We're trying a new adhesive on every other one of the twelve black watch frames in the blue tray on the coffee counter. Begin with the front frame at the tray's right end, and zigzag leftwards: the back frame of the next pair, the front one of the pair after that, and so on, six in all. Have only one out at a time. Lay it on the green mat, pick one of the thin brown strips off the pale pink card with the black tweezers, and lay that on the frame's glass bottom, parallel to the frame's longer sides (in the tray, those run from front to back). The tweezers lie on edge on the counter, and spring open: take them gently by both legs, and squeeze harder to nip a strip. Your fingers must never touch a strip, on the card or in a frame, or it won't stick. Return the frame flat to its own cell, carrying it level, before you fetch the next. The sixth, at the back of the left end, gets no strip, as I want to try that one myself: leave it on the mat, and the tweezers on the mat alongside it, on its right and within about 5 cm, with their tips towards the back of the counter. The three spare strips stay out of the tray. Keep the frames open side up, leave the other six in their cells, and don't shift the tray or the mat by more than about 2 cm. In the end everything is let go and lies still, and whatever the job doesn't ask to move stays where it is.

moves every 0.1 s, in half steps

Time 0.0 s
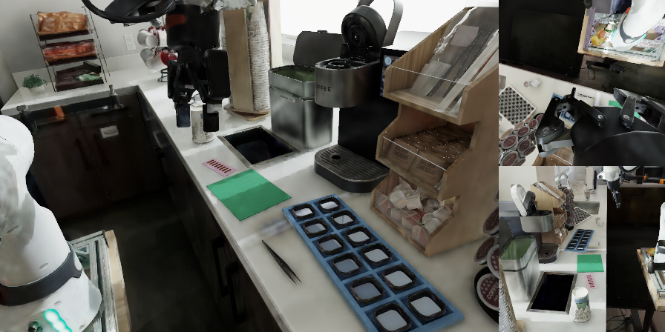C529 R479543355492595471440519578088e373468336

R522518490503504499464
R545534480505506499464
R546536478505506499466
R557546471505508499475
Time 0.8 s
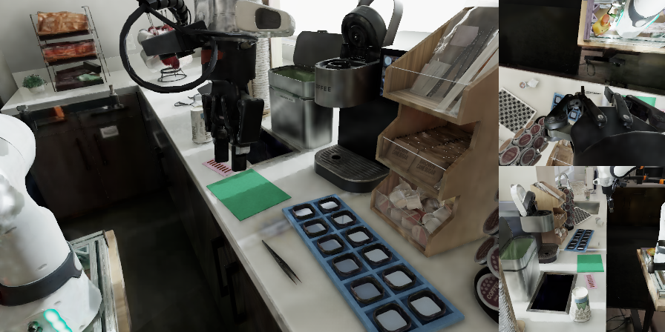C529 R491555349492597477447515584052e383465339

R569540467507506497500
R578544463508506495500
R565534469507504497500
R567538470505504499500
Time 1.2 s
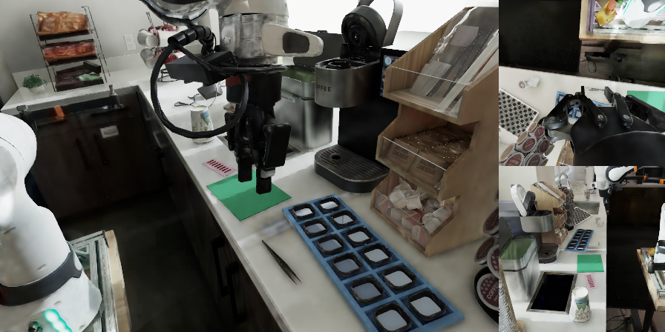C529 R500561344493598480451514586052e391464340

R573540471508506498500
R581546469509508496500
R565536476508506498500
R568540473508506498500
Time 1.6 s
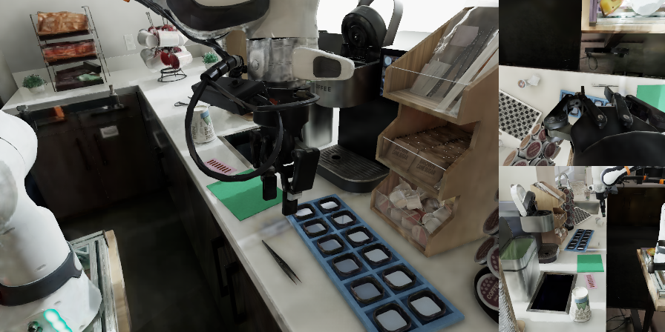C529 R508567340494598483454512588052e399463342

R572542473508506498500
R580548471511506497500
R566538474508506498500
R570542472508506498500
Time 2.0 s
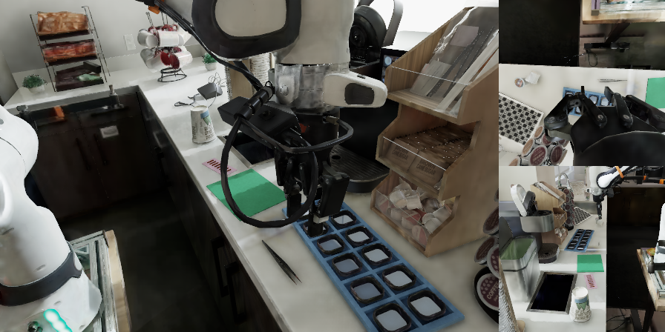C529 R517575336494599487458509590052e410464345

R575544472509506496500
R582550468509506496500
R568540473507504497500
R570544469507506497500
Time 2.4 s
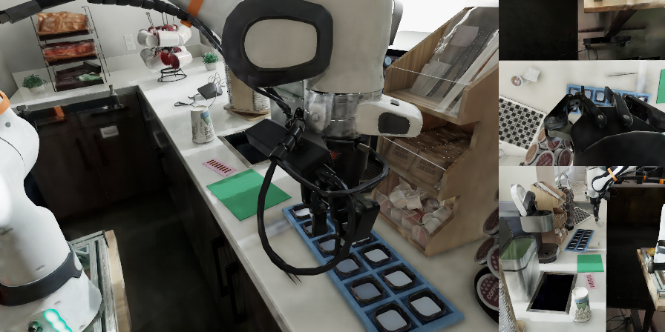C529 R524581333495599491461507592052e419465346

R576546471509506496500
R583550466510506494500
R570540469508504495500
R571546468505504496500
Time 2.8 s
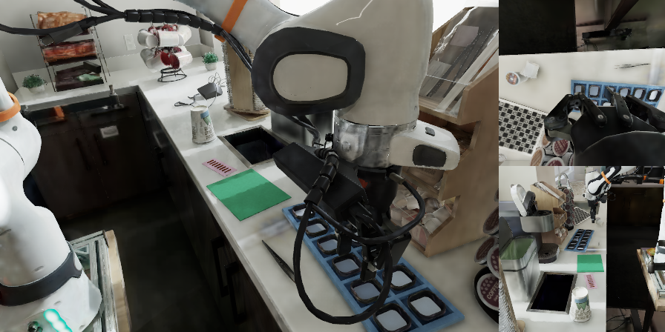C529 R534588329497600495465503594052e430469348

R571550470508506495500
R573552471508506495500
R559538475505504496500
R552538480
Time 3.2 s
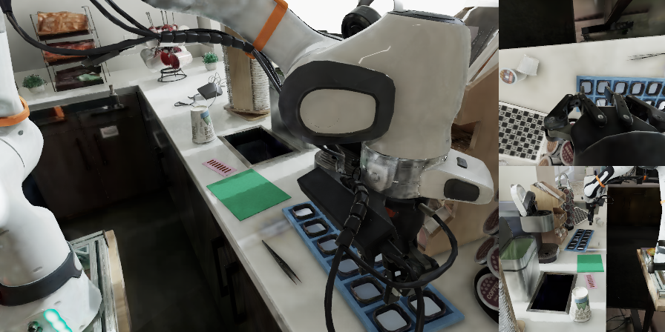C529 R541595325498600498469502595052e439474349

R545536487505500496500
R541534490505500496500
R536528491505500496500
R527526493
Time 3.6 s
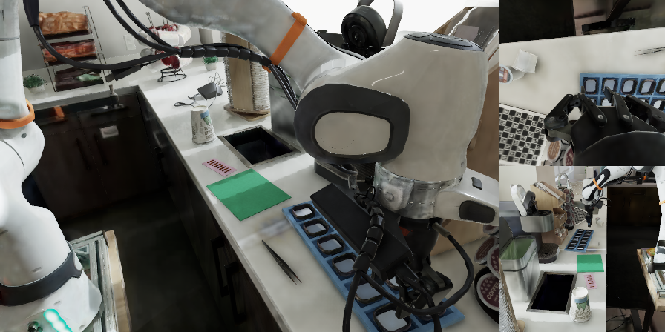C529 R545600323498600499469501595052e445477350

R524522495
R522520499
R519520500
R519520500
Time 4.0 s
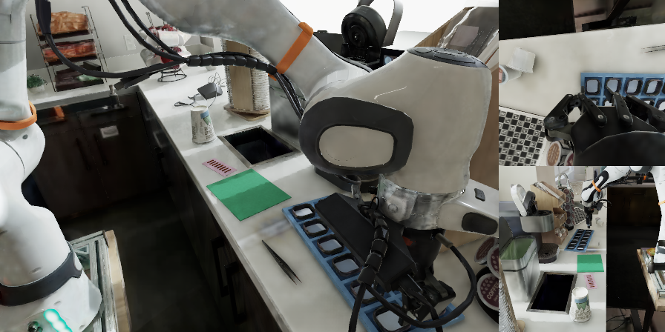C529 R546603323498600499470501595052e447478350

R516520500
R514516499
R514510499
R514506499
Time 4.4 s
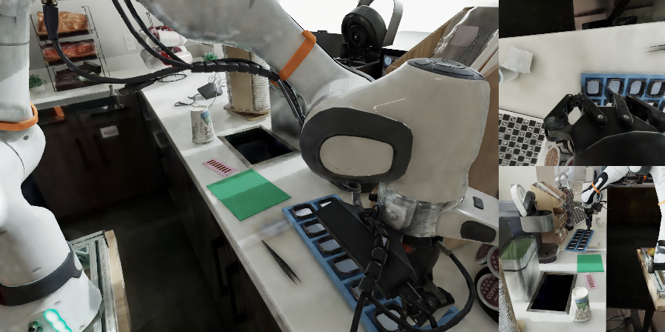C529 R546606323498600499470501595052e448479350

R514502499
R513500501
R513500501
R513500501
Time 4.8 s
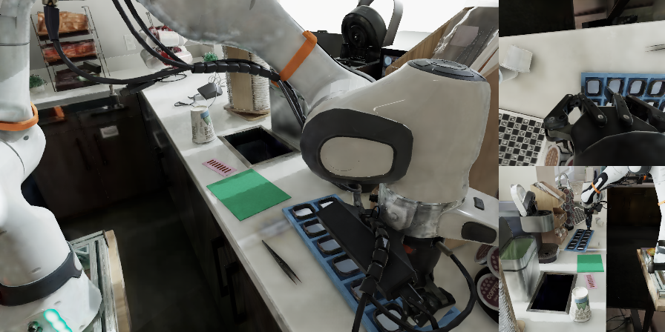C529 R546606323499600499469500595052e448480350

R512500500
R507500500
R504500500
hold
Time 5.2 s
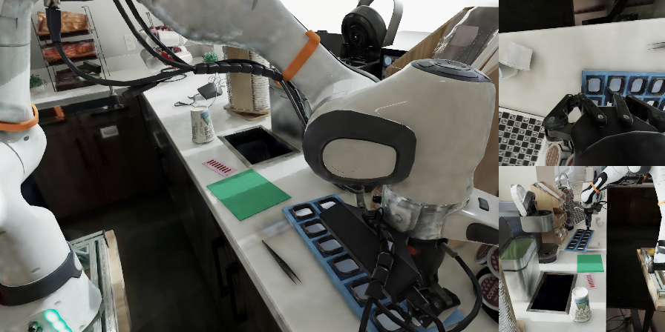C529 R548606323500600500469500595052e449480350

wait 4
R498506503
R497510505500496500500
R496512507
R496516507
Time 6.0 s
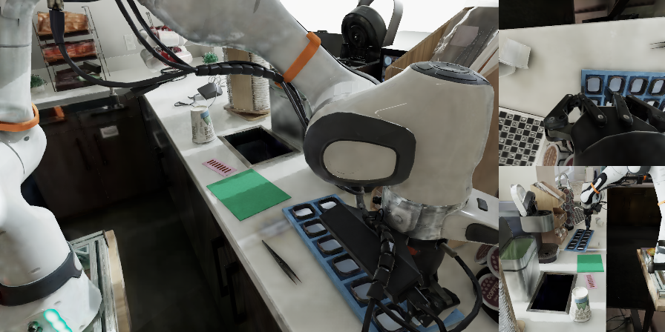C529 R548607323500600500468500595052e449480350

R494518506
R493514503
R493510500
R493504500
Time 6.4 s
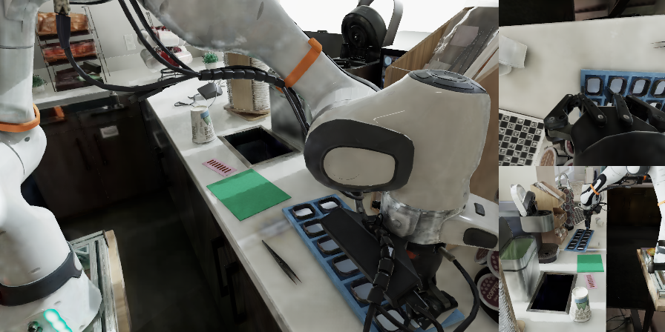C529 R548609324500600500467500594052e450481350

R493502500
R493500500
R493500500
R492500502
R493500503
R493498503
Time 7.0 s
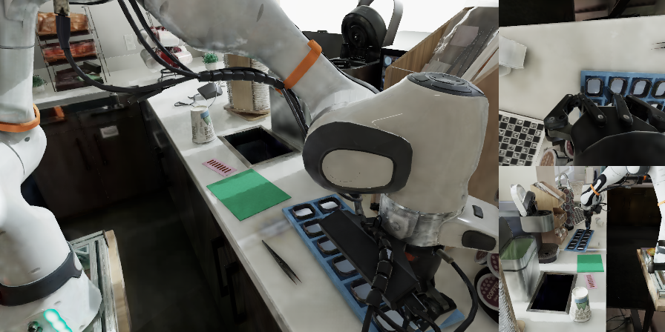C529 R547609324500600500467500594052e450481350

R496496502
R496494502
R499494502
R499494502
R499496502
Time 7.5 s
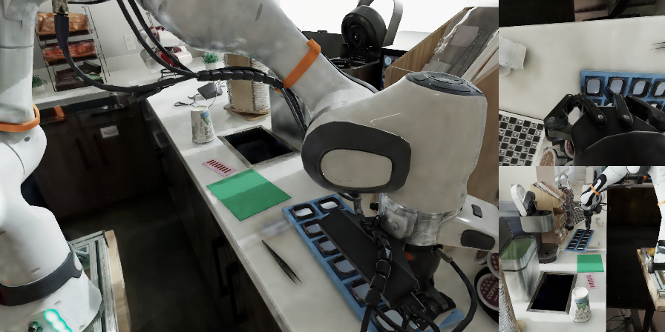C529 R547609324500600500467500594052e450481350

hold
hold
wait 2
R497504501500498500500
R497508501
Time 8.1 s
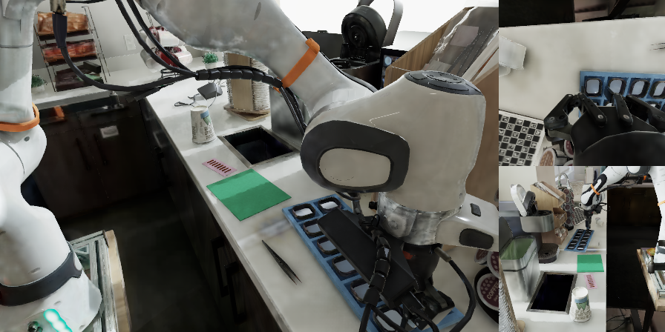C529 R547609324500600500467500594052e450481350

R497512501
R500514500
R503512499
R504512498
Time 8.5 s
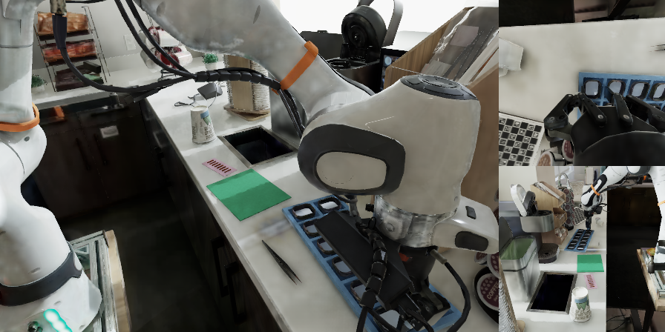C529 R546610325500600500466500594052e450481350

R505510496
R505510496
R507508497
R507508497
R507508497
R508508495
R505508496
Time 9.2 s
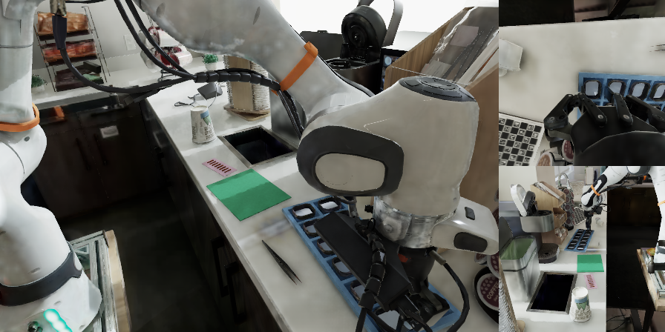C529 R546610324500600500466500594052e450481350

R505508496
R504506498
R505504499
R504500500
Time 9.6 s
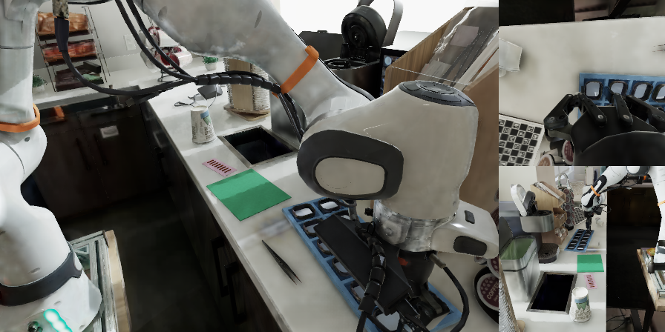C529 R546611324500600500466500594052e450481350

R504498500
R504498500
R504498500
hold
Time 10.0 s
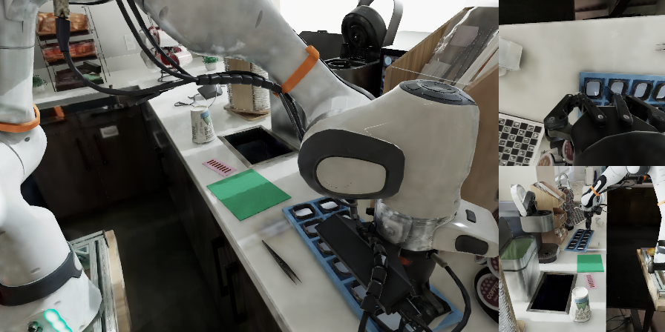C529 R547611324501600500466500594052e451481350

hold
hold
hold
R497500501501498503460
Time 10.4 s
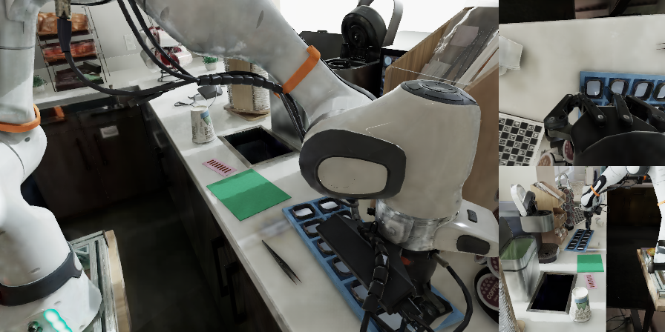C529 R547611324501600500466500594051e451481350

R497500501501498503460
R497500501501498503460
R496500500501500503460
R496500500501500503460
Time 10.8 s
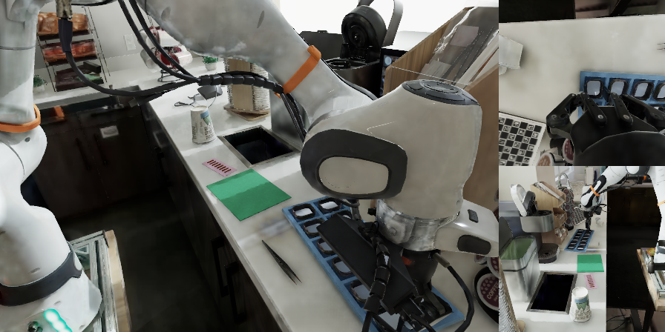C529 R547611324500600500466500594041e451482350

R496500500500500500460
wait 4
R497482501
R497462501
R497448501
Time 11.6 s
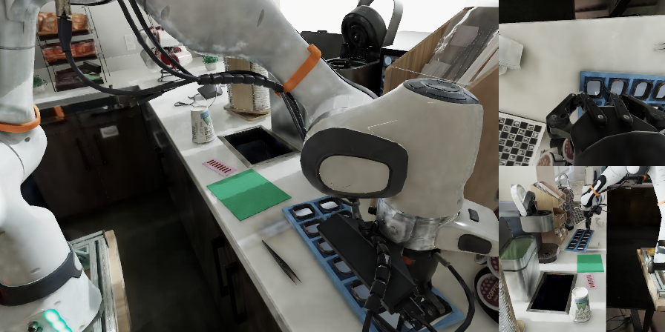C529 R547610324500600500466500594041e450481350

R497436501
R487438513
R478446524
R466462549
